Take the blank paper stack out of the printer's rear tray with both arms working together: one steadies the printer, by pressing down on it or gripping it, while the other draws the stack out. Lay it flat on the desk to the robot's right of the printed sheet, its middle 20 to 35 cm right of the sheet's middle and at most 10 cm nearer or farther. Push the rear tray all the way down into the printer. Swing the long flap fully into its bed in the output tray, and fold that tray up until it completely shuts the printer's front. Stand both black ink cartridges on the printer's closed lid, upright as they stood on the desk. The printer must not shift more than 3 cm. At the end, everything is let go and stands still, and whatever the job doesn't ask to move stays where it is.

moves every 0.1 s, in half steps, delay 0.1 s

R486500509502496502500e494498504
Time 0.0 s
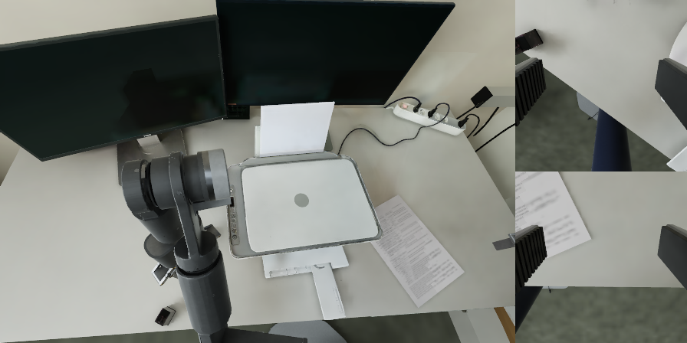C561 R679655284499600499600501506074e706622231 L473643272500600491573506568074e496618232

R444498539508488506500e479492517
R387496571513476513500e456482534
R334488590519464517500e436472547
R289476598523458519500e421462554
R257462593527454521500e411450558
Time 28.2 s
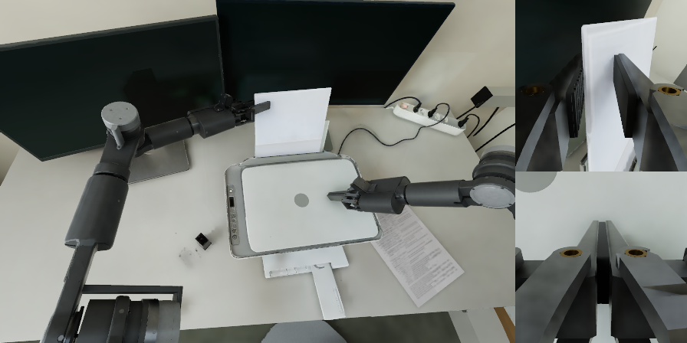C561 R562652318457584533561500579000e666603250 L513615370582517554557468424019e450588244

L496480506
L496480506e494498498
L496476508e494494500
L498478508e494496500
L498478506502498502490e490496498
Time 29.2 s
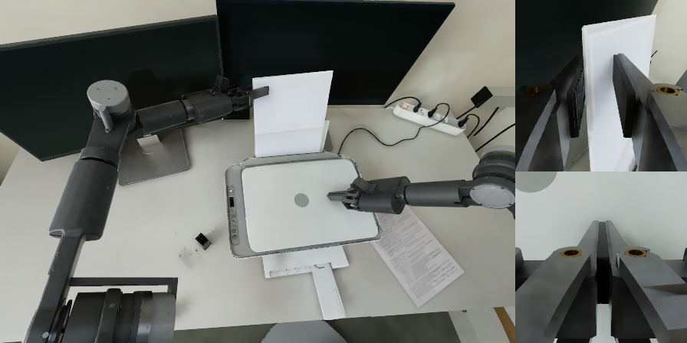C561 R562652318457584533561500579000e666603250 L511605373582518555558468425018e449582245

L498490504
L500496502
hold
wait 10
L500488504
L498478506
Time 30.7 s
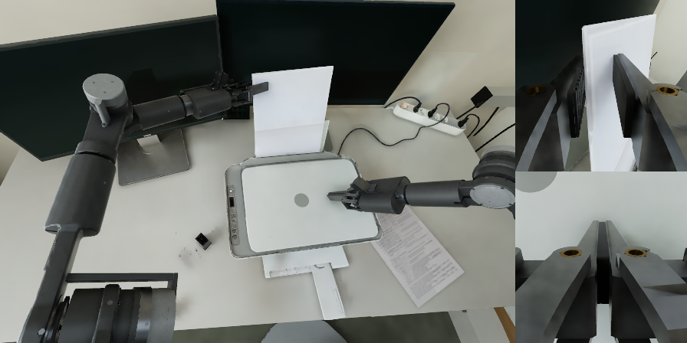C561 R562652318457584533561500579000e666603250 L511603373582518555558468425018e450579246

L498474508502498500490e496494500
L500474510e496496500
L498476508
L498472508
L498472510500498502490
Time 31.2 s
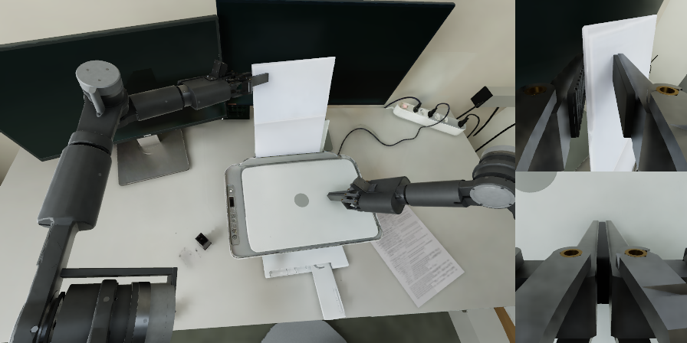C561 R562652318457584533561500579000e666603250 L510597375581518556558468425018e450576247

L500472510e498490502
L500484504
L502492502
hold
hold
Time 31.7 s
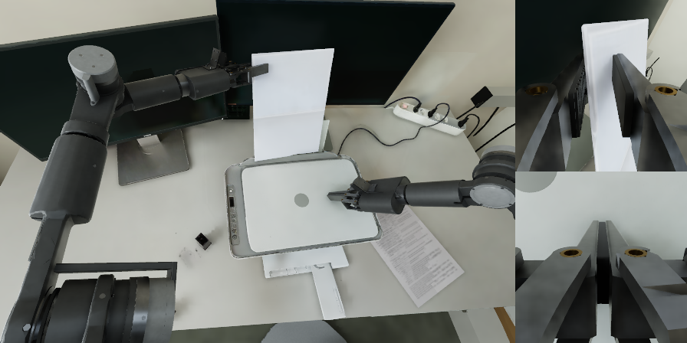C561 R562652318457584533561500579000e666603250 L510593377580519557559468426017e451573248

hold
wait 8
L500492502
L498480506500498500490
L498474508e494500498
L500478504
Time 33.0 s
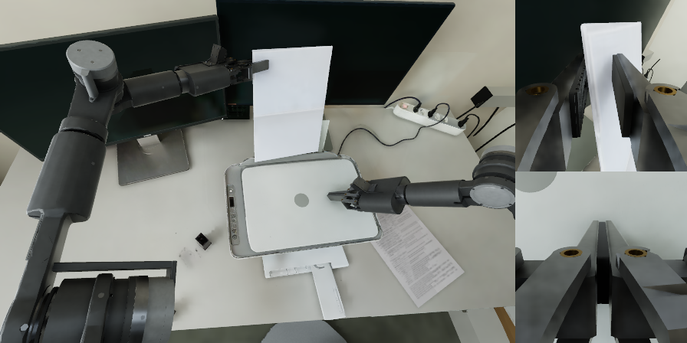C561 R562652318457584533561500579000e666603250 L510590378580519557560468427016e451572248

L504480498e494502498
L504486490500502500490e490506496
L503494482502506500491
L505494478500508496491
L505494478498506496495
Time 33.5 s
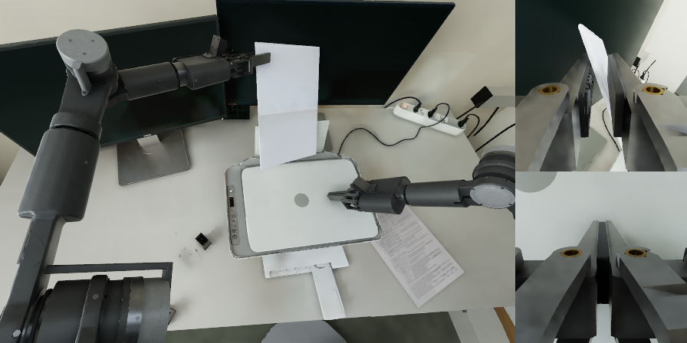C561 R562652318457584533561500579000e666603250 L511585375582517555558469424009e450572248

L505492480498506496492
L505494478498508496493
L507490480498506496495
L507490478500506498493
L505492476500508498494
